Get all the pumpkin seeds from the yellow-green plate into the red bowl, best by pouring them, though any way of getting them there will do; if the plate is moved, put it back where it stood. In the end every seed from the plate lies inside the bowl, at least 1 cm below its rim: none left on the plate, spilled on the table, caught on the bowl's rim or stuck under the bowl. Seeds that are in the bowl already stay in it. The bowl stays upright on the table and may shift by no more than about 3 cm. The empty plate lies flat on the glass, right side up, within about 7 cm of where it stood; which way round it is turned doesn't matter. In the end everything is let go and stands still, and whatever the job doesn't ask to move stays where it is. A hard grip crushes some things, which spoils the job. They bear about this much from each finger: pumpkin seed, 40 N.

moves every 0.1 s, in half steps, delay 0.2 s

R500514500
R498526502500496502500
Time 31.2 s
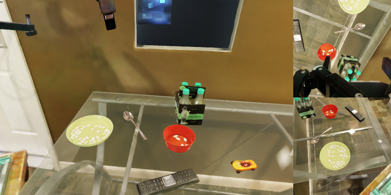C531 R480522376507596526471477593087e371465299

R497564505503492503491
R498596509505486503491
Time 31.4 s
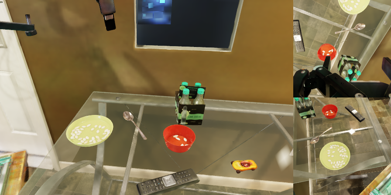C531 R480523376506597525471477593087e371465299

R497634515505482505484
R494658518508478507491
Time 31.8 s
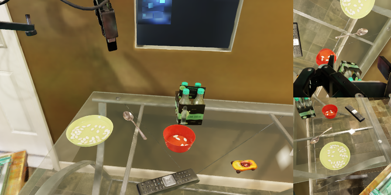C531 R479538376503597525467477591072e373465299

R490670519510472510481
R490670521510472510489
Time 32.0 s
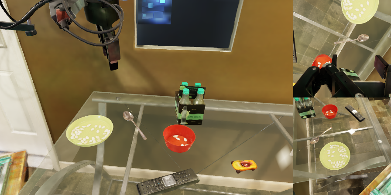C531 R478551377499596526462475589062e377464301

R491670523510470510477
R491670524510468510486
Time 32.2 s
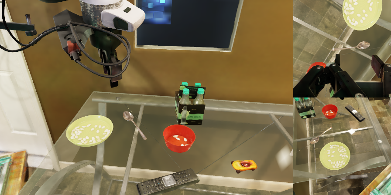C531 R477564378494596528457472586053e382463303

R491670526511466512476
R491672526511464512484
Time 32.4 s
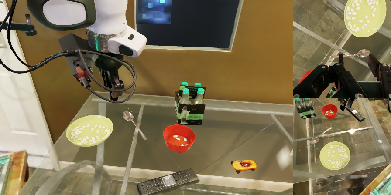C531 R476577379489595529452469582043e389463306

R490670529511460514491
R491668533511458514500
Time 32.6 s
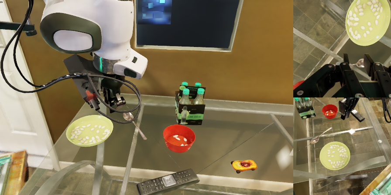C531 R474590380483594530446465577027e397464311

R494646536511458514500
R498628539511460514500
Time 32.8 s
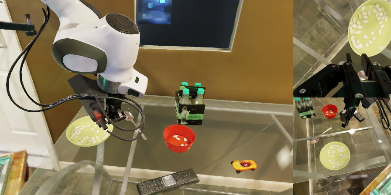C531 R472599381477593530442462572023e404465316

R502592536510472508500
R502562536508482507500
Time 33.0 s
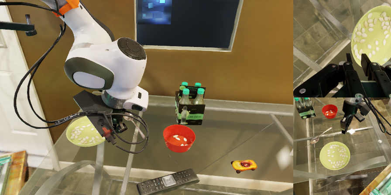C531 R469614382469591529435457563023e416470324

R504528530507492503500
R507506523506496501500
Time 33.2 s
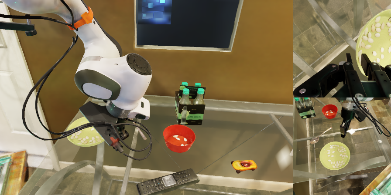C531 R468622384464589527432455557023e422474329

R508494519506498499500
R505492515506498499500
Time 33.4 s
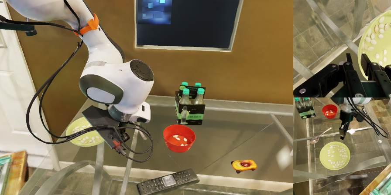C531 R468624385463589526431454556023e425475331

R505492513506498499500
R503494512
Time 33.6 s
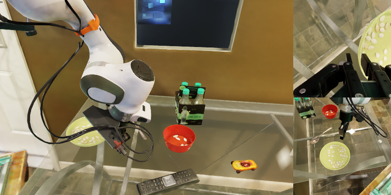C531 R468625385463589526431454556023e425476331

R502494510
R501496506
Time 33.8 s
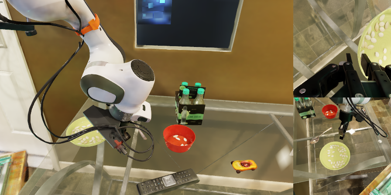C531 R469624386463589527430454555023e425476331

R500498502
R500498500
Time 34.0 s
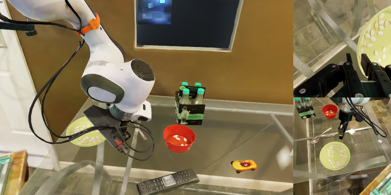C531 R469624387463589528430454554023e425476331

hold
hold
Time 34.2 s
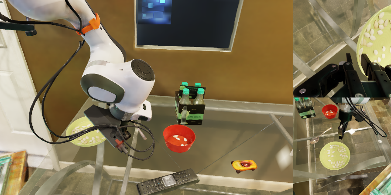C531 R469624387463589528430453554023e425476331

R490512508
R483522518
R483524516
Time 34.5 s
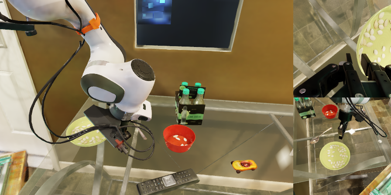C531 R469624387463588528430453554023e425476331

R485532514
R490536510
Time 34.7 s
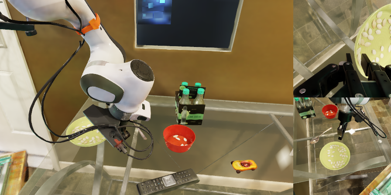C531 R467624388462588529430452554023e425476332

R493538508
R495534507
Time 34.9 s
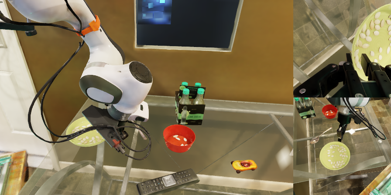C531 R466626390461587529431451553023e426477332

R497530507
R497528507
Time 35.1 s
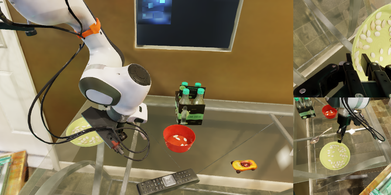C531 R465628390461587529431451553023e427478333

R498526509
R498526509
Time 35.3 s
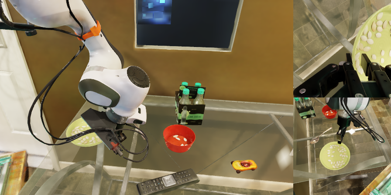C531 R464629391461587529431451553023e427478334

R499524506
R501520504
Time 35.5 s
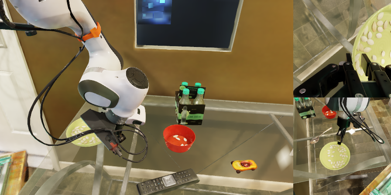C531 R463630391461587529431451553023e428479334

R505516503
R506512501
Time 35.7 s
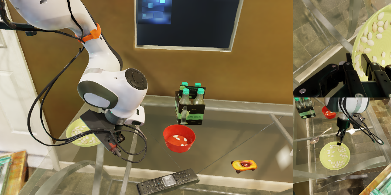C531 R463631392461587529431451553023e428479335

R506510501
R506510501
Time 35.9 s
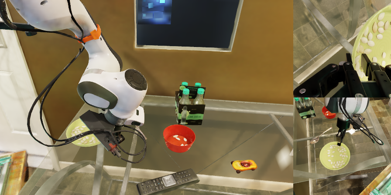C531 R462632392461587529431451553023e428479335

R504510501
R502508500
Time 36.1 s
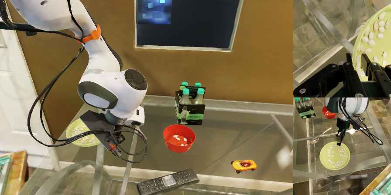C531 R463632392461588529431452553023e428479335

R502504500
hold
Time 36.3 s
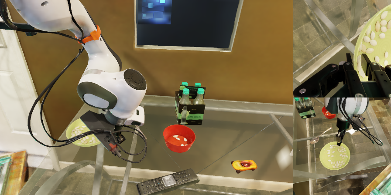C531 R463632392462588529430453554023e428480336

hold
hold
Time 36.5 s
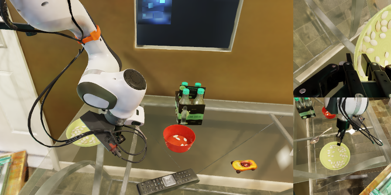C531 R463632392463588529430453554023e428480336

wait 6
R502504500500502500477
R502504500500502500477
R500502500500500500480
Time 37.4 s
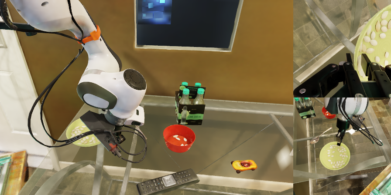C531 R463632392463588529430453554023e428480336

R498498500500500502490
R498496500500500502495
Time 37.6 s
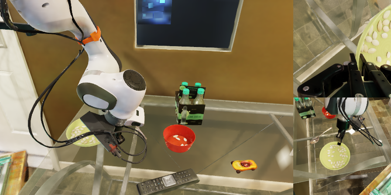C531 R463633392463589529430453554007e429480336

R498496500
R498496500
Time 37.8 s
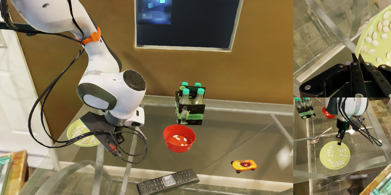C531 R463633392463589529430453554004e429480336

R498496498
R498496498
R498496498
R498496498
R503484497
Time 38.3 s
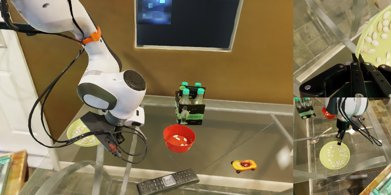C531 R463633392463588529430453554004e429480336

R505472495
R531450481500506500496
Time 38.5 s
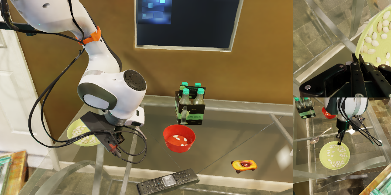C531 R463633392463588529430453554004e429480336

R553428464500510498496
R584416436498520498496
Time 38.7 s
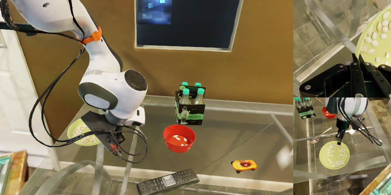C531 R464633392462588529431452554004e429480336

R606414415498528500496
R617424399496534501496
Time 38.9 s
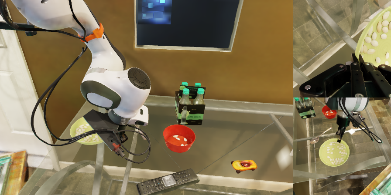C531 R469629390464588531432453556004e428479334

R622436391496538501496
R620448392494542499496
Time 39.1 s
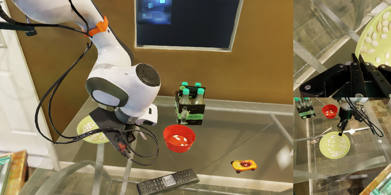C531 R477624385467588534436453561004e427477330

R618454396492542500496
R620458402489544498496
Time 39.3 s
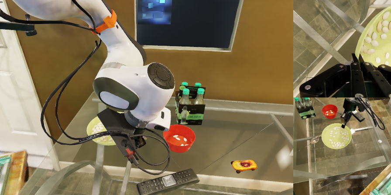C531 R488620376471588537443453567004e428476327

R622460404487544499496
R627466407487546499496
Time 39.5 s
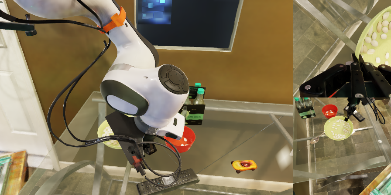C531 R498617368477589539450455574004e429476324

R631472408486546501496
R634484411484546501496
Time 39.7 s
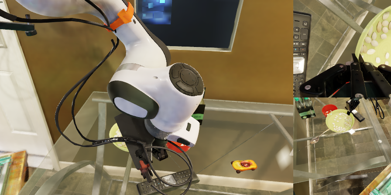C531 R507614361483590540459457580004e430476322

R639492416484544503496
R626504431486534503496
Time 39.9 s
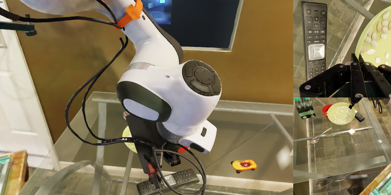C531 R517611354489591539469459586004e432477320

R615510444489526505496
R586516461491516504496
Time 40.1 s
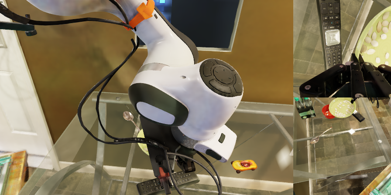C531 R527610348494592538479462590004e435479320

R563516472491510504496
R537512484493506506496
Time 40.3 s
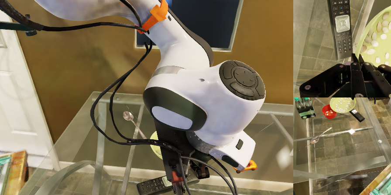C531 R535610344496593537484463592004e439482320

R520506489495502505496
R510502492495502505496
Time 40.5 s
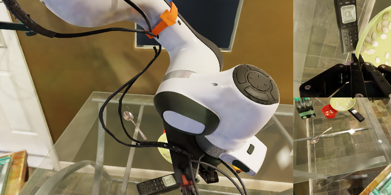C531 R539611342497593536487464592004e441484321

R504498491
R502496489
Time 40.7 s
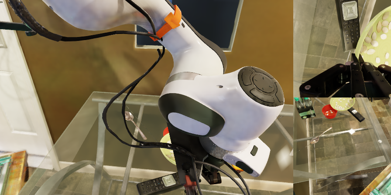C531 R541612342497593536487464592004e443485321

R502496489
R502498491
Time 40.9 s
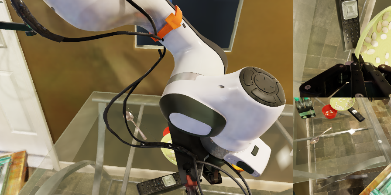C531 R541612342496593535487464593004e443486321

R501498494
hold
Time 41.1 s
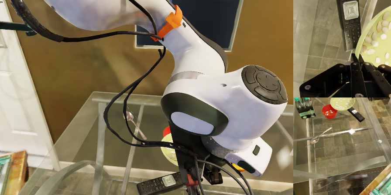C531 R541612342496594534488465593004e443486321

hold
R499502504
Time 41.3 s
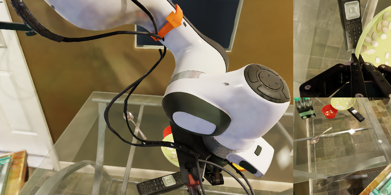C531 R541612341495594534489466593004e443486321

R499502504
hold
